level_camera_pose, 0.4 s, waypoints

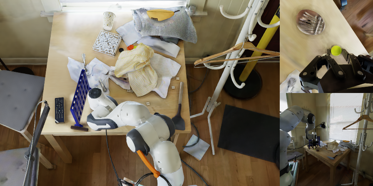R -222 1824 740, 0 100 -1, -64 -1 -77, 45. Camera 1835, 0 89 45, 100 0 0
R445956435500600499436499423045

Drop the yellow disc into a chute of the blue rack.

R445956435500600500436500423000
